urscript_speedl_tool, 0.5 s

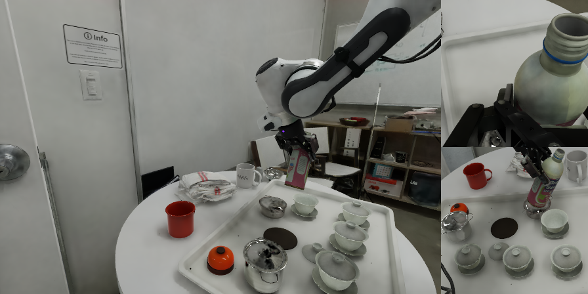R 285 220 702, 48 83 28, 65 -12 -75, 67. Camera 435, 0 26 97, 100 -2 0

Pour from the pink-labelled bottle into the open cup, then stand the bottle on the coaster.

speedl(in_tool([-0.108, 0.028, 0.063, -0.11, -0.44, -0.03]), a=5)
rq_move(174)
